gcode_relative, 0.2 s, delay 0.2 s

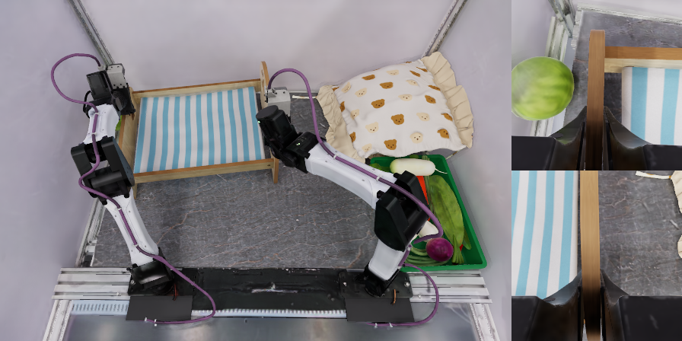R 406 -18 208, 88 9 -46, 11 -99 1, 13. L 578 490 121, 78 10 -62, 12 -99 -1, 12. Camera -161 9 949, 50 3 -87, 1 -100 -3

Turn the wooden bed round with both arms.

T1 G91 G1 X2.8 Y-12.3 Z-1.4 A0.0 B0.9 C2.2 S0.0
T2 G91 G1 X-17.3 Y-7.6 Z5.0 A-0.1 B0.3 C2.3 S0.0
